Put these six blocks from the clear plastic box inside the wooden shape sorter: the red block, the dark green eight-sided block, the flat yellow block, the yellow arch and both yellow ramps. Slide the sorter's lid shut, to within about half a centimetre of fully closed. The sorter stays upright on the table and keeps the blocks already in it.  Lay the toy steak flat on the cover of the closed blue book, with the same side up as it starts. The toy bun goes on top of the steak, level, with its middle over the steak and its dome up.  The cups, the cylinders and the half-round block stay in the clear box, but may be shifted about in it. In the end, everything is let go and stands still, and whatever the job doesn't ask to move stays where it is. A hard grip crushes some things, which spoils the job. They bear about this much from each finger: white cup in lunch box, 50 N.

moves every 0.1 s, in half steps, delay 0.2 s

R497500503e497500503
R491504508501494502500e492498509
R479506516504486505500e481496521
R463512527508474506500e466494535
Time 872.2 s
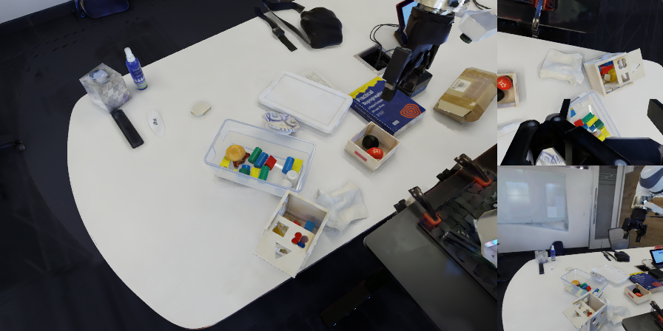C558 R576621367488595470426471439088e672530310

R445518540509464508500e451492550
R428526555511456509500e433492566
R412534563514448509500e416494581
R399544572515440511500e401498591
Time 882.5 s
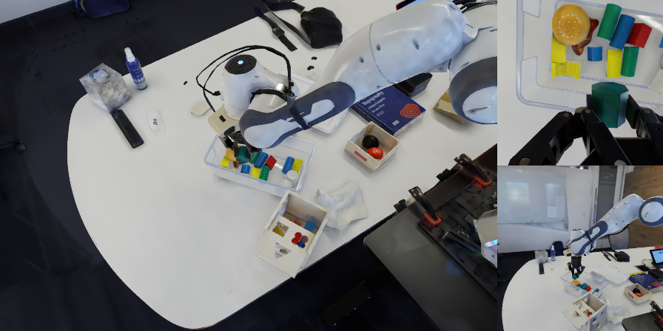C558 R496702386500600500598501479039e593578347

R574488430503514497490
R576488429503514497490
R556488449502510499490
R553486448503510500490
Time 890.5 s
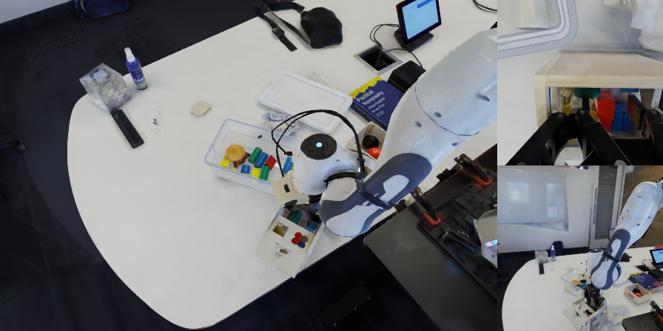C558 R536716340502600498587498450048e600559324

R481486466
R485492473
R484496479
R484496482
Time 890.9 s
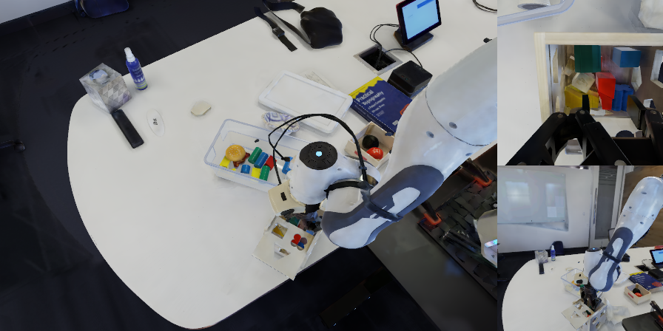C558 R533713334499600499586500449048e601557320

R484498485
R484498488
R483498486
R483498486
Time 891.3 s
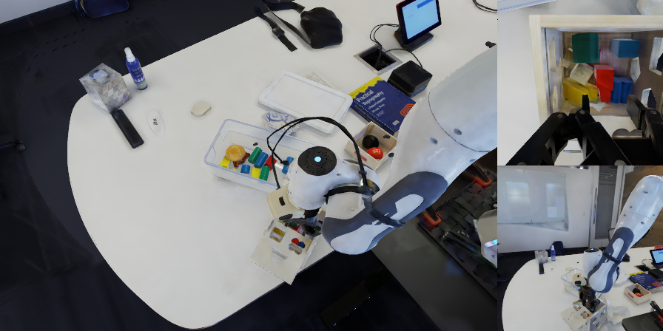C558 R532712331499600500586500449048e601557318

R483500486
R485500492
R487502498
R490504501
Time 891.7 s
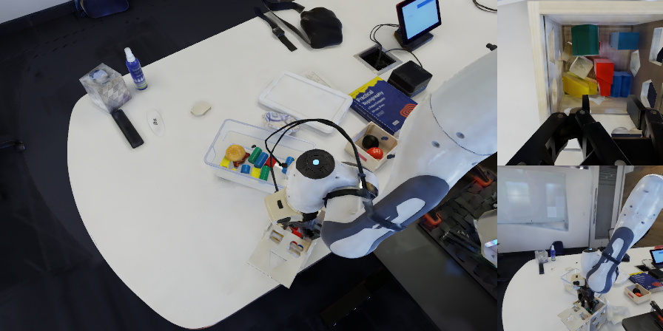C558 R531712328499600499586500449048e601557317

R491504502
R491504502
R491504502
R493506501
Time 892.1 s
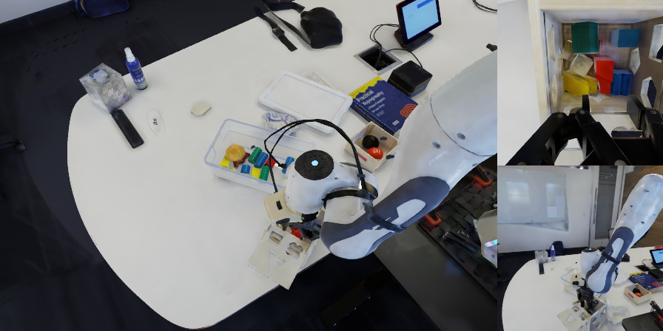C558 R530712328500600499586500449048e601557317

R496508501
R497508503
R498508501
R498506501
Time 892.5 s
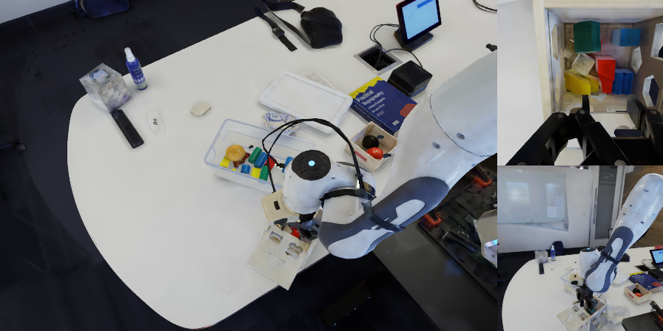C558 R529711328500600500586500449048e601557316

hold
hold
hold
hold
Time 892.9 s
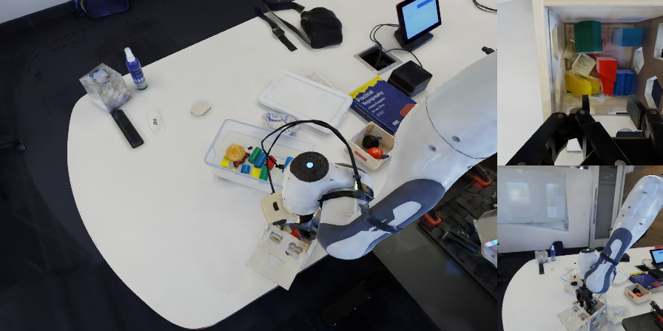C558 R529712328501600500586499449048e600558316

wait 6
R501476502
R501454502
R499426514
R501404526500500503500
R499420551501500504493
R501444571501498504493
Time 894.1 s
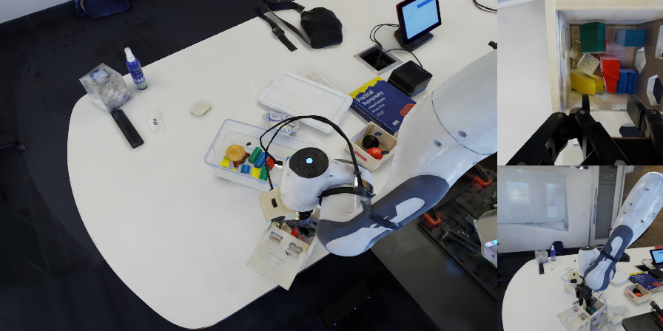C558 R528710329500600501586500449048e601557316

R506472580501498504495
R504494587500496503506
R499506591501494504506
R489510591502494506500
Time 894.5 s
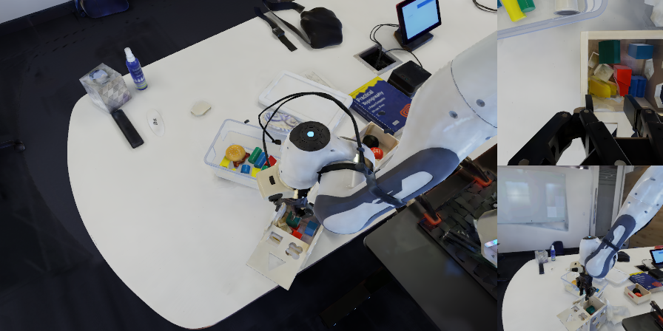C558 R525700340496600503585504448042e606552319

R485510571502494506500
R478516572502494506500
R473518576504494507500
R470520587502494509500
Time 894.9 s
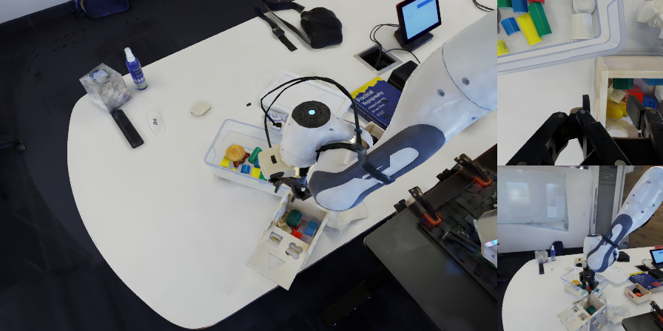C558 R525700352495600504585506448047e605552324

R474520573502494509500
R473520576501494507500
R471522576502494509500
R467522581502494509500
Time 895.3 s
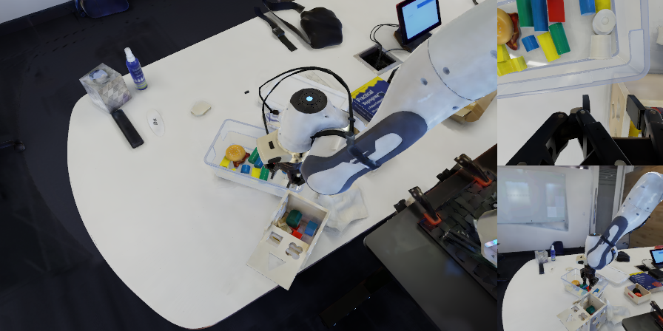C558 R523701364492600506586510449047e603555328

R470520566501494507500
R470520566499496508500
R469520562499496508500
R470518560499496508500
